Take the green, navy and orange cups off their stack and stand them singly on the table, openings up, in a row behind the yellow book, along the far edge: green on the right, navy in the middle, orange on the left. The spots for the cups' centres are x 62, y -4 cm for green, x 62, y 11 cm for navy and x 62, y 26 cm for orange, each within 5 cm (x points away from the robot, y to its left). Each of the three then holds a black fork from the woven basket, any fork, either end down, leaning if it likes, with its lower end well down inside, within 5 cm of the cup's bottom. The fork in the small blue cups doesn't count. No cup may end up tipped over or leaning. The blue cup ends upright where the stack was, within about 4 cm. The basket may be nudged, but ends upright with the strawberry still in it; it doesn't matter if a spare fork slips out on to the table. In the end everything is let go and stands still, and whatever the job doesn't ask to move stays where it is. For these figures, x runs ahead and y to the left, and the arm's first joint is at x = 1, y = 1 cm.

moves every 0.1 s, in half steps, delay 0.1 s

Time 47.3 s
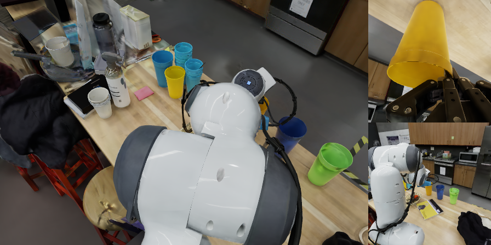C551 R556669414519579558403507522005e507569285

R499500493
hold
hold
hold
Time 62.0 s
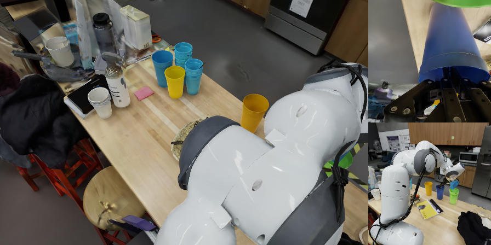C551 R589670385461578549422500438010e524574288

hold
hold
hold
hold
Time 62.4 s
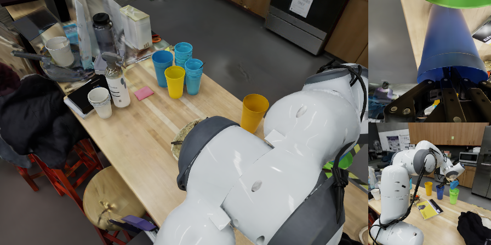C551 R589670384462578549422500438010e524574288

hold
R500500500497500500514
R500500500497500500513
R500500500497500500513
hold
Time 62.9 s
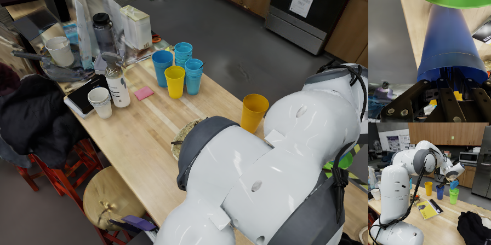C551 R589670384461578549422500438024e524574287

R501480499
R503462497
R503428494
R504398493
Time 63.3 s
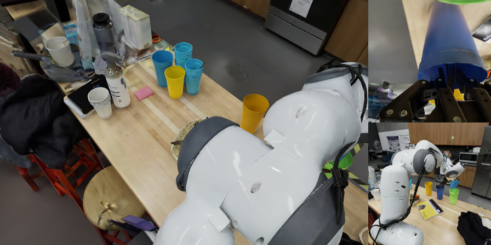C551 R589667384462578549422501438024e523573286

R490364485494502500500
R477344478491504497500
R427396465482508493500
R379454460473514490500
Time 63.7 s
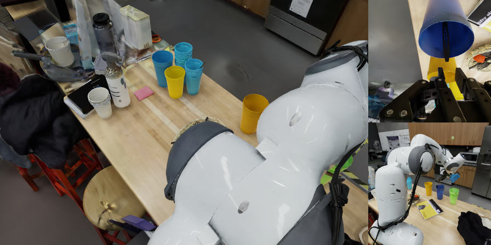C551 R587648383465581548420501439024e517569279

R340518458467516488500
R324560457467518485500
R326582452469518483500
R334590447472518483500
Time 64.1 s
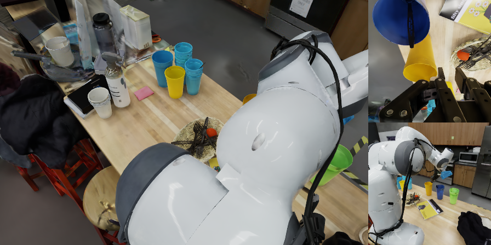C551 R563651379473590535417496445024e506565268

R348592444473518485500
R358594445476518485500
R388592455481516487500
R415590464486514489500
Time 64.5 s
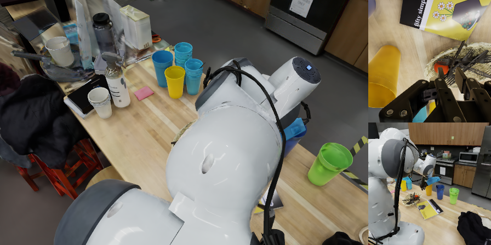C551 R540666373481595524413495451024e497564261

R454572475491510492500
R481556485496508496500
R499530493499506496500
R506512500
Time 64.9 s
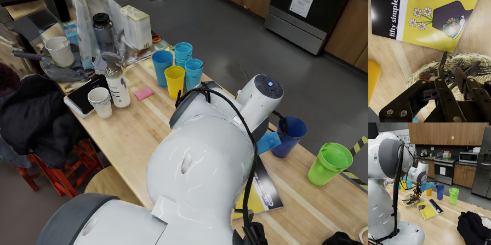C551 R533676369485597521411496454024e495564259

R504504504
R504500507
R503500506
R503500506
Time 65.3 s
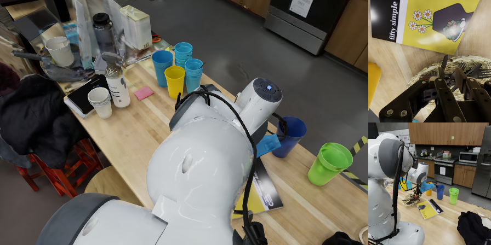C551 R533677369485597521411497455024e495564259

R503500506
R501500504
R501500504
hold
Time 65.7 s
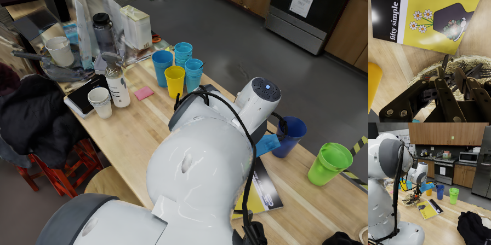C551 R533677369486597521410497456024e495564259

hold
hold
hold
hold
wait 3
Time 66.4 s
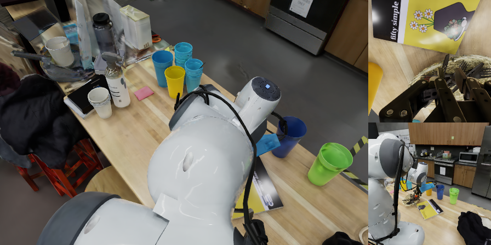C551 R534677370486597521410497456024e495564260

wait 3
R499508496503500494500
R497516494507502487500
R496530490512504476500
R491542483517506466500
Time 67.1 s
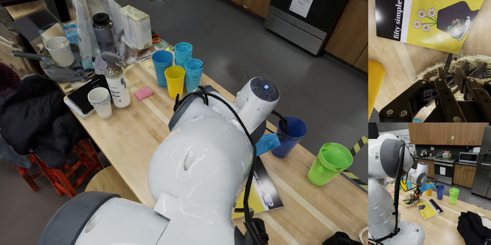C551 R535678371491597524410502456024e495564260

R487548479515506467500
R484548476512506473500
R491538477508504483500
R500530480504504490500
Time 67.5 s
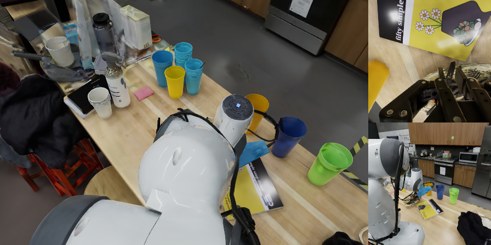C551 R533686371504595530411517458024e494564260

R506522486503502494500
R508518491
R507516493
R506514491
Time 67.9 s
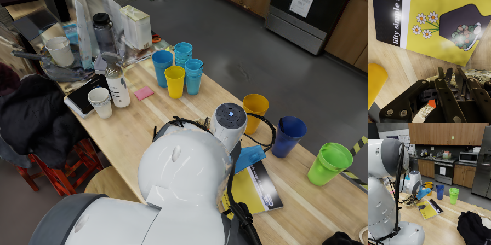C551 R533688370506595531411519459024e494564261

R504510490
R504508490
R504506490
R503504491
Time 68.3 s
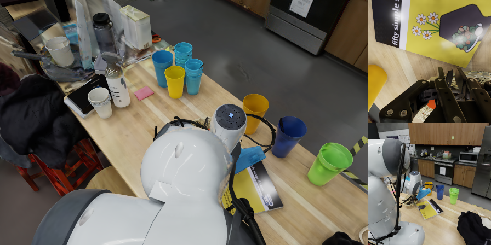C551 R533689370506595531411519459024e494564262

R503504491500502497477
R503504491500502497477
R503504491500502497480
R501502493500502500490
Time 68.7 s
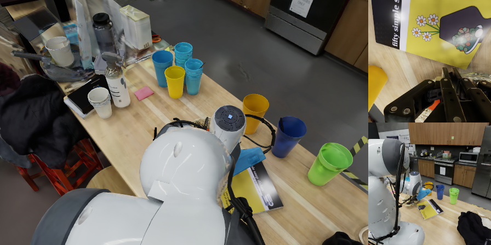C551 R533690370507595531411520459008e494564262

R501488493491500497492
R501476493484500493492
R501454490472500489492
R503436491463502486492
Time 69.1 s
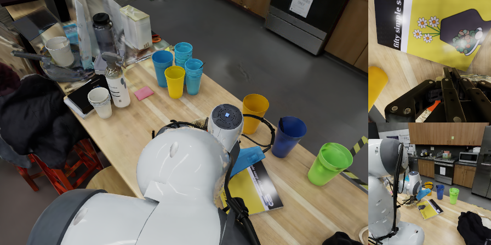C551 R533689369510596526412521458008e492564262

R510420479459502485492
R518410467457502483492
R526400464457496481492
R534390469455488478492
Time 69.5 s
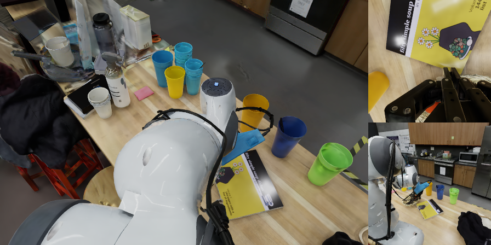C551 R535678364519598505414519453008e488564260

R535376495454474475492
R536364524454460472492
R532370539459456476492
R529386545460456481492
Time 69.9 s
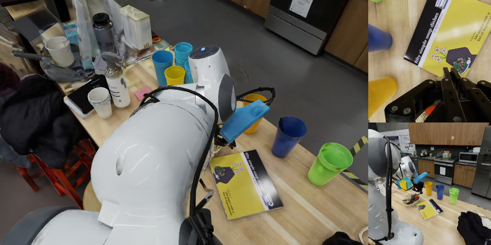C551 R540660363535593489426521436008e487564260

R523418539469466489492
R519444532474474495492
R512468523480484500492
R506482514486490503492
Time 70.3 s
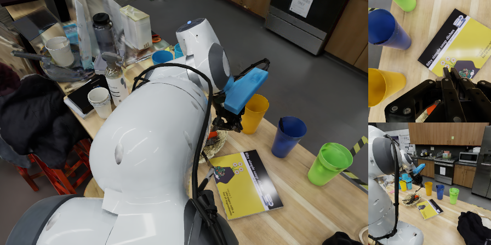C551 R544650367544588484437518424008e489564263

R502490510490494504492
R499492507492496503492
R499492504494496503492
R499490504494496503492
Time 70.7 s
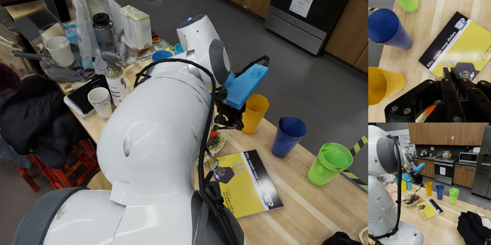C551 R544649368544588483438516423008e490564265

R497492506
R499494504
R497500503
R497502503
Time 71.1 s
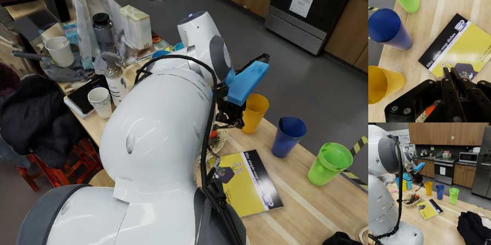C551 R544648369543588482439514422008e491564266

R497502500
hold
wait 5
R509486508496496496492
R516472518494492492492
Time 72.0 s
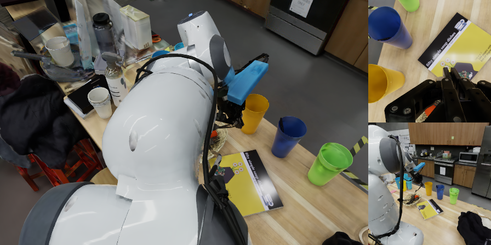C551 R544648369543588481439513422008e491564267

R533444541487482482492
R546426562481472476492
R563408587474464469492
R572398607471460466492
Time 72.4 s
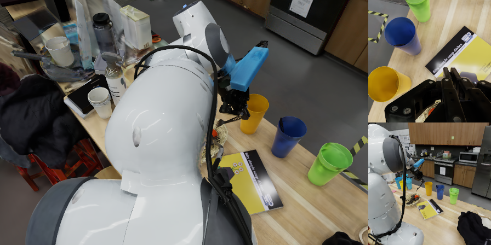C551 R550637374556581481451514414008e494565271

R582396622469460466492
R586398632470460468492
R592410640471464472492
R596418647473468473493
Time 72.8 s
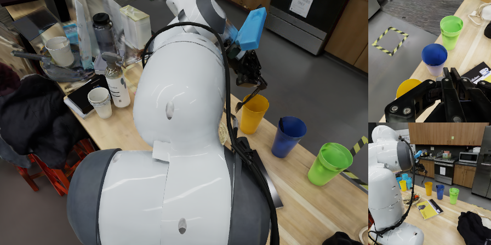C551 R563620390574565484472508404008e500568282

R581480629479476482492
R565538611484482487492
R538594576490490496493
R516620549494494497492
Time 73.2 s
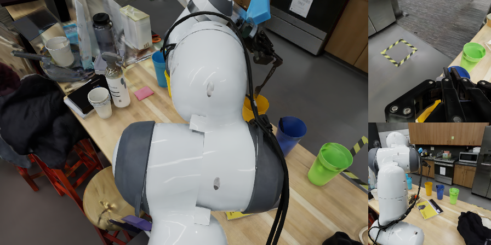C551 R574620404581557485482500402008e508573294

R500628534
R496630524504494499492
R493630516506494497492
R494632511506496497492
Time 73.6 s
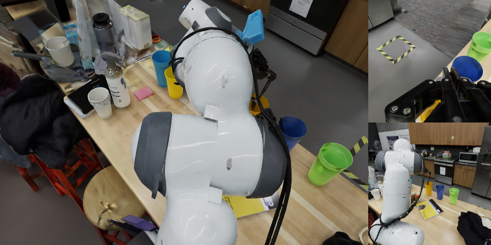C551 R573639407581557484483497402008e511577301

R494628509506496497492
R496624510504496499492
R496598510506496500492
R499576510506496500492
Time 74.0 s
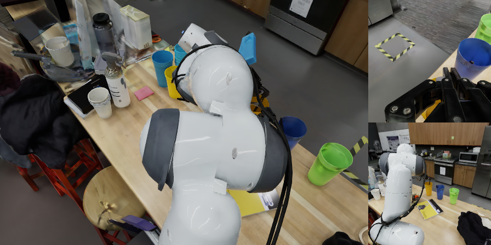C551 R573657407581557484482497402008e513580304

R499544510507496499493
R499522510507494499492
R499510510507494499493
R497508509507494499492
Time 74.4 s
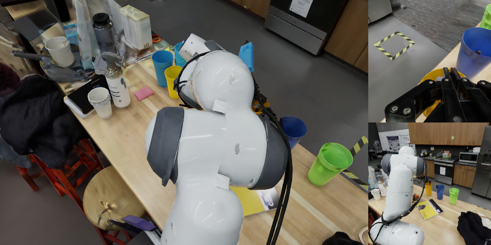C551 R573662407581556484482497402008e514582306

R497508509506496500493
R497508506506496500492
R499506504
hold
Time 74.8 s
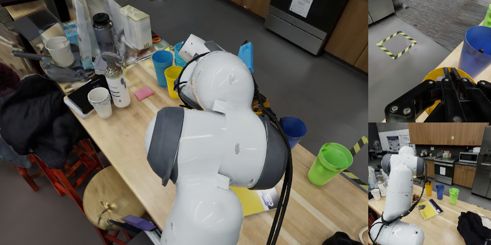C551 R573663408581557486484499401008e514582306

hold
R500496497
R499494496
R500496497
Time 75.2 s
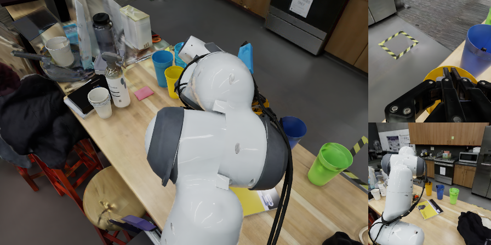C551 R573663408581557487484500401008e514581306

R499498499
hold
hold
hold
R500502500500500500515
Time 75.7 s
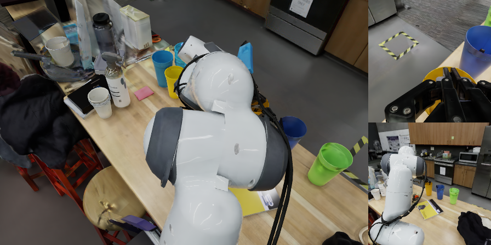C551 R573662408581557487484500401008e514581305

R500500500500500500515
R500500500500500500515
R499500501500500500505
R496482501
